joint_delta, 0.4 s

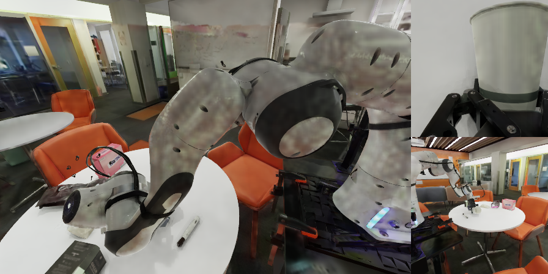R joints 30 75 -12 -65 -18 115 -44, 628 133 18, -12 -59 -80, -98 19 1, 69. Camera 294 451 587, 33 -81 -48, -93 -36 -4

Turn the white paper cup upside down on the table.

R508509486504490480512501
